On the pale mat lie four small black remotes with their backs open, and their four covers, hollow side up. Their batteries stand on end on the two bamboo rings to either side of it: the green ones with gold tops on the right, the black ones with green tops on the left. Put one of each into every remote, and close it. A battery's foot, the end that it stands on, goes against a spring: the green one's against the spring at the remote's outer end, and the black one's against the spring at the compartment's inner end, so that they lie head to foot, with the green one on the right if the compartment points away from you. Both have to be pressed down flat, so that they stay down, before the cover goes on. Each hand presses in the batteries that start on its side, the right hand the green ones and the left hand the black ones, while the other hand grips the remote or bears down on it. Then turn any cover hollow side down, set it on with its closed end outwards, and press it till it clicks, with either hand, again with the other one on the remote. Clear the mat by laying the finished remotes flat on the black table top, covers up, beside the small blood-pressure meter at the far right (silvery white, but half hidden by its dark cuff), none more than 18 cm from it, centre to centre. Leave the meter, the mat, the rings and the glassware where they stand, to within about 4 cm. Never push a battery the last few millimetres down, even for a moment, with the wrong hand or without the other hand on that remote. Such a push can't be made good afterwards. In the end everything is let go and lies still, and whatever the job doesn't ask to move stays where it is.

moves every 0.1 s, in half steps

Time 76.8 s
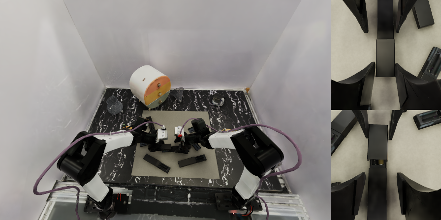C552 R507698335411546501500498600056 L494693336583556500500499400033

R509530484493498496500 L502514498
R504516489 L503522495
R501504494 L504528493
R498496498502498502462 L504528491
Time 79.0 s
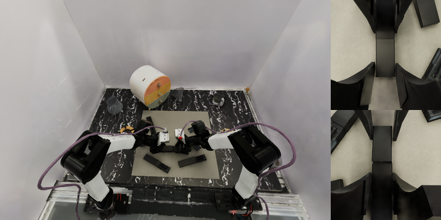C552 R508701333412547499499501600034 L495698335582557501500501400033

L504510503
L504510501
L504508501
L502506502
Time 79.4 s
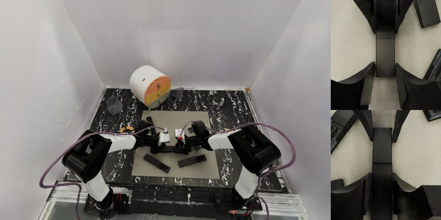C552 R508701333412547499499501600034 L496699335582557501500501400034

L502506502
L502504502
L502504502
L502504502
L502504502
hold
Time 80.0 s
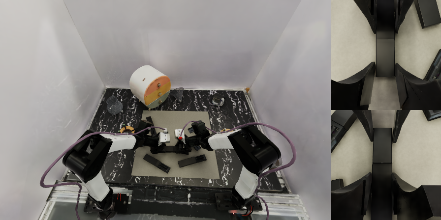C552 R508701333412547499500501600034 L496699335582557501500501400034

hold
hold
hold
hold
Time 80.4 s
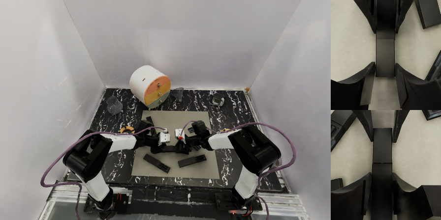C552 R508701334412547500500501600034 L496699335583556501500502400034

hold
hold
hold
L498502498500500502516
L498502498500500502516
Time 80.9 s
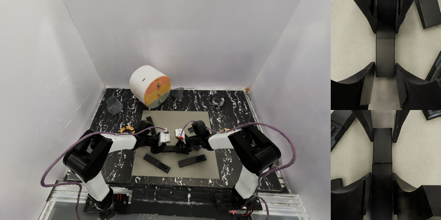C552 R508701334412547499500501600034 L496700335582557502501502400041

L498502498500500502514
L498494500
L498488502
L498488500
L498490500
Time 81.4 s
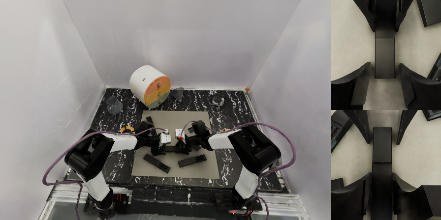C552 R508701333412547499500501600034 L496701335581559501501501400048

L496472507503502496500
L497456516505500495500
L493440515507502495500
L490426518509502494500
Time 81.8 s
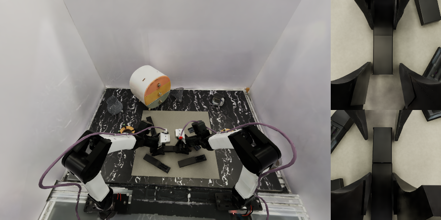C552 R508701333412547499500501600034 L495699334580559501502500400048

L488426518507498495500
L487432514502492498500
L489454504495480503500
L490472500490468508500
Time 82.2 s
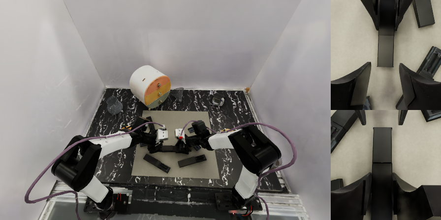C552 R508701334412547499500501600034 L493691335581559504504501400048

L487482504489454512460
L485490505487446514460
L485496503485444515465
L486494511487442514492
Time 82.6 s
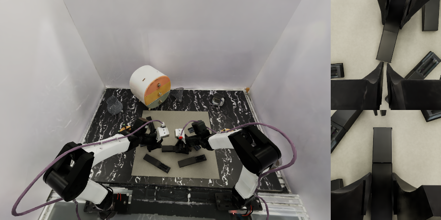C552 R508701334412547499500501600034 L490689335574565516525496403003

L490490518485442513500
L494490519483442513500
L500494518475444513500
L506492522473446513500
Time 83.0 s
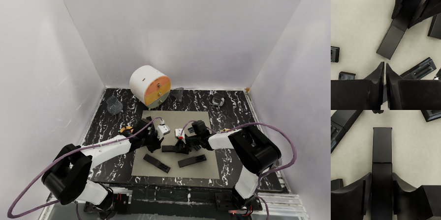C552 R508701334412547499500501600034 L489690335563573527551489415000

L511492525471446513500
L509502518467448512500
L506508511463448513500
L506506509463450513500
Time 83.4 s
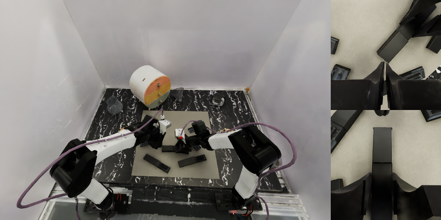C552 R508701334412547499500501600034 L490690337552581528569479431000

L510506510465450513500
L513508507467450514500
L516516503468448516500
L518522503472448517500
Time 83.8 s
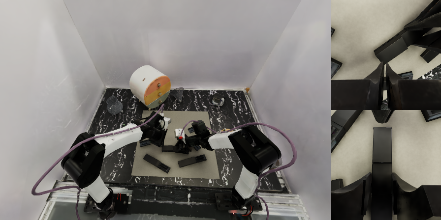C552 R508701334412547499500501600034 L492691337541588524584474452000

L517526505476452516500
L515528507483458513500
L505534505489470512500
L499538504494482509500
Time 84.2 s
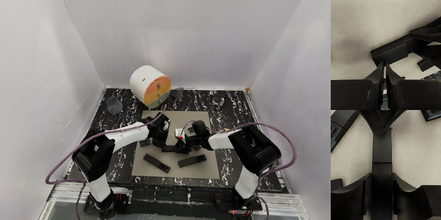C552 R508701334412547499500501600034 L494696336533592520591474469000

L501540506499490506500
L503544507501494504500
L503550507503496505500
R498498498 L499556506501496504500
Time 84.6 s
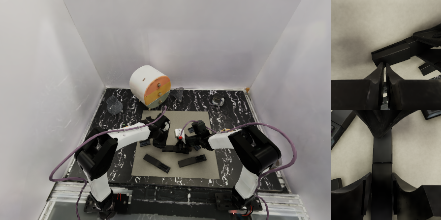C552 R508701334412548500501501600034 L494699336532593520593475472000

R498498498 L499552504
R498498498 L499552504
R498498498 L504532509504498503500
R498498498 L509512514506498501500
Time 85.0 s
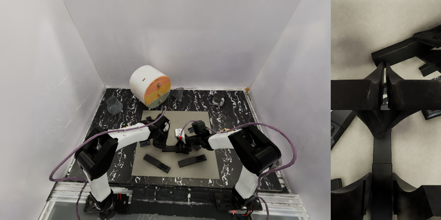C552 R508701334412548500501501600034 L494699336532593521593474473000

R498498498 L509488514506498499500
R498498498 L512466513506498499500
L524458513505498495500
L538450512506498489500
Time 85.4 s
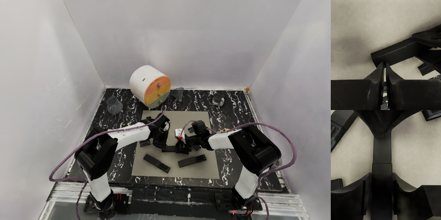C552 R508701334412547499500501600034 L494698336532593520593474473000

L543468511507498487500
L542488504503500486500
L534506503502500488500
L527520507504500491500
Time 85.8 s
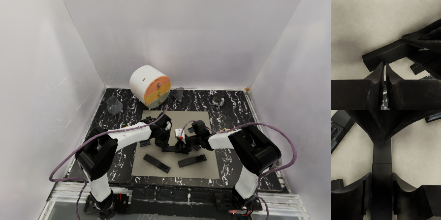C552 R508700334412547499499501600034 L498696336535591521592471473000

L521534508503500495500
L514548503
L512552502
L510552502
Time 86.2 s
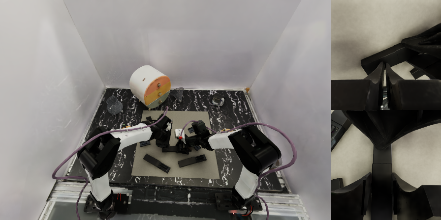C552 R508701334412548500500501600034 L499699337537590521591469473000

L508550502
L508554502
R496498499 L511534504502500498500
R496498497 L515516509505500497500
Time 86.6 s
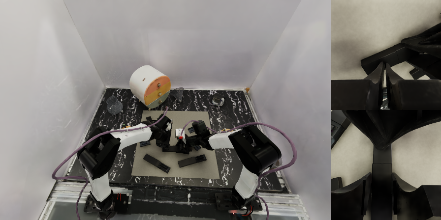C552 R509701334412548500500501600034 L499699337538590522591468473000

R496498497 L511490508
R496498497 L508466510
R496498497 L492452509504498503500
R496498497 L478438510505498507500
L469436510507498507500
R506504499 L469440514509498508500
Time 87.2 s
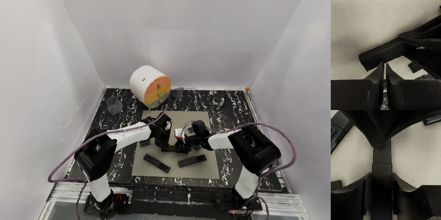C552 R507700334411546499499499600034 L497694335536591520592470474000

R507508497 L470452517509500508500
R507508497 L472464519508500510500
R507508497 L480470518509500508500
R507506497 L484476517509500506500
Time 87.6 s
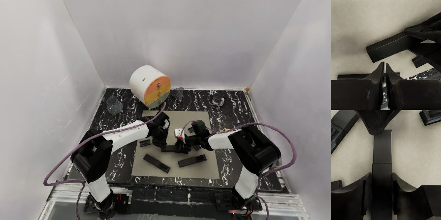C552 R507700334411546499499499600034 L494693335532593519593473475000

R505506497 L489480516509502504500
R505506497 L489484516507502504500
R502504498 L489488516507500504500
R502504500 L489486516507500504500
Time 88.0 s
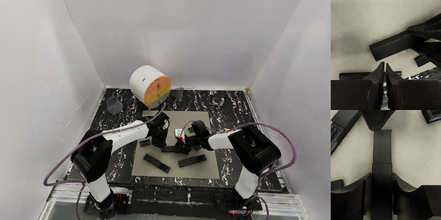C552 R507700333412547499499501600034 L493693334530594518593474475000

L493486517507500504500
L493486517507500504500
L495486517510500502500
L495484517510500502500
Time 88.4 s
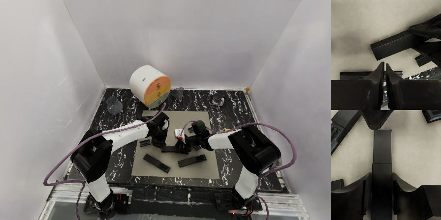C552 R507700333412547499499501600034 L492693334530594518594475475000

L496484520510500502500
L497484518508500500500
L499484514506500499500
L502486511506502499500
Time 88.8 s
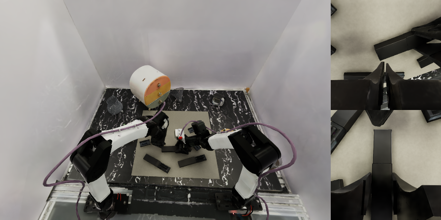C552 R508701334412547499499501600034 L491692336528594520594477474000

L505490507
L504496501
hold
L501502496
hold
R500484500
R500468500
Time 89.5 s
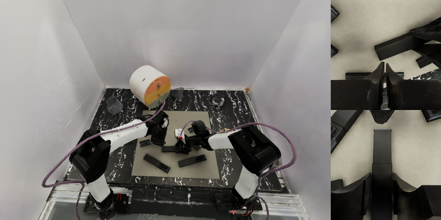C552 R508701333412547499500501600034 L491691337529593522594477473000

R500468500 L492496498
R499470504 L486490499
R497482505 L468476498
R498492502 L451464499
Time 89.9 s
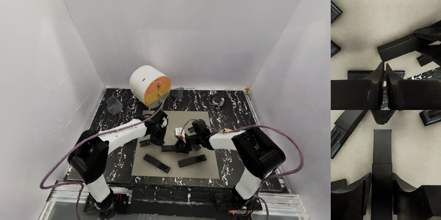C552 R508698333412547499500501600034 L489689337529593522594478473000

R498494502 L436458502500506502500
R500492502 L429458500497514505500
R499492504 L431474497494528511500
R497492504 L437484498491540515500
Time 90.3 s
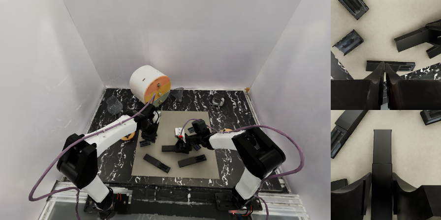C552 R508698333412548499500502600034 L479681340527594523593481469000

R499488506 L443494499490548518540
R502484509502502500490 L445502499490554520540
R510474520502510500490 L445512499487558524540
R516470532502518500490 L443522499483558525516
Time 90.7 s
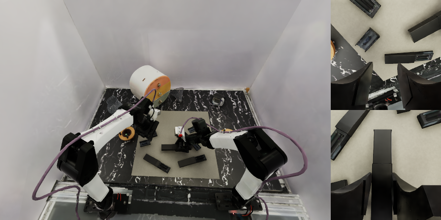C552 R507696334412547499500501600034 L472677342524595519586489451042

R530470557500530500490 L441524499482558527512
R540472577500542500490 L441522501485556526505
R534484566498534500490 L454520495486544520500
R535490572500538500490 L456520497488542520500
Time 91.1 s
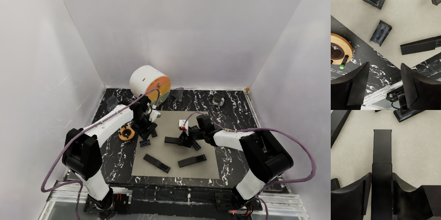C552 R512692342413548514517502599034 L464678344517598510571495429054

R533492580504540501490 L453518499487542522500
R530492577506536501490 L459520502488536520500
R536494587506542501490 L455520503488536520500
R539498593505544503490 L450520504487538522500
